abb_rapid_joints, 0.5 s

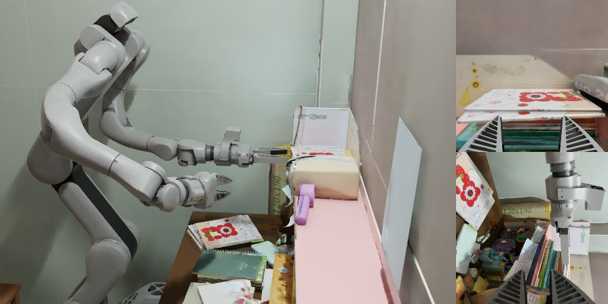R joints -87 -76 16 -86 -60 62 -36, 390 -259 357, 43 86 -29, 13 26 96, 29. L joints 74 -12 28 -103 21 -3 23, 560 -4 369, 100 -1 0, -1 -100 0, 70. Camera 543 -1768 1023, -9 93 -34, 100 10 0
T_ROB_R: MoveAbsJ [-87.1,-76.1,16.3,-85.8,-59.5,61.9,-36.1], vmax, fine, tool0;
T_ROB_R: g_MoveTo 28.9;
T_ROB_L: MoveAbsJ [73.9,-12.2,27.7,-103.3,21.2,-3.3,23.0], vmax, fine, tool0;
T_ROB_L: g_MoveTo 70.1;

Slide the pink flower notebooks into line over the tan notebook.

T_ROB_R: g_MoveTo 29.7;
T_ROB_L: MoveAbsJ [69.5,-11.1,27.8,-101.3,18.4,-1.7,24.2], vmax, fine, tool0;
T_ROB_L: g_MoveTo 72.2;
